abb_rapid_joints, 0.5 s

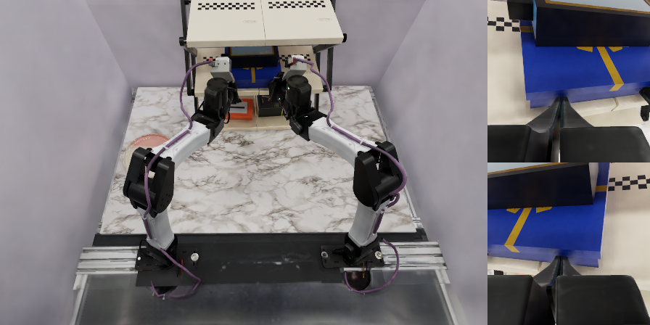R joints 29 107 84 18 14 14, 525 -51 265, 96 26 -10, 24 -94 -23, 0. L joints -27 104 80 19 -13 -15, 523 77 264, 97 -23 -9, -21 -95 23, 0. Camera -179 54 929, 51 -1 -86, -1 -100 0
T_ROB_R: MoveAbsJ [28.9,106.9,83.7,17.6,13.5,14.1], vmax, fine, tool0;
T_ROB_R: g_MoveTo 0.0;
T_ROB_L: MoveAbsJ [-26.7,103.9,80.0,18.7,-13.0,-15.4], vmax, fine, tool0;
T_ROB_L: g_MoveTo 0.0;

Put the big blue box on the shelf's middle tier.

T_ROB_R: MoveAbsJ [28.6,108.4,84.8,17.7,12.8,12.7], vmax, fine, tool0;
T_ROB_L: MoveAbsJ [-26.5,105.3,81.6,17.8,-12.9,-14.7], vmax, fine, tool0;
